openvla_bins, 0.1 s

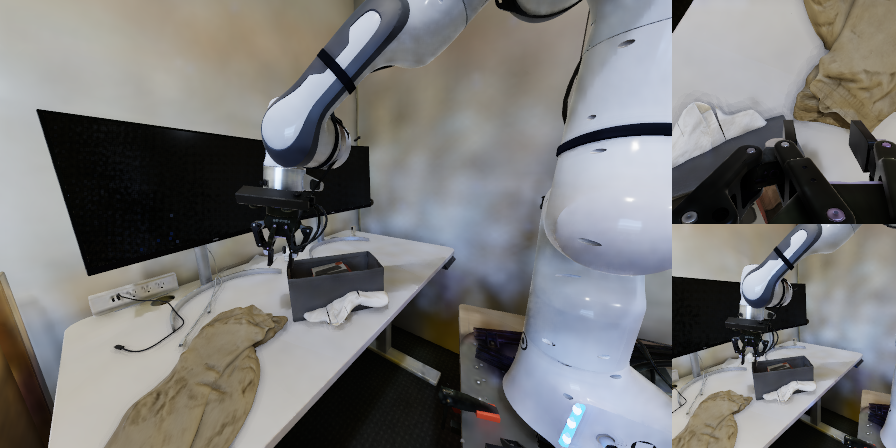R -130 89 518, -10 97 22, -99 -11 4, 44. Camera 407, -4 -97 -22

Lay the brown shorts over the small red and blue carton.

120 132 122 128 131 126 127
